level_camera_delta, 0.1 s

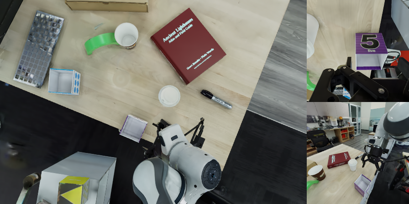R -13 905 -91, -44 88 19, -41 -1 -91, 88. Camera 1026, 0 100 4, 100 0 0

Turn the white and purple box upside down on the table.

R483509510503500503500
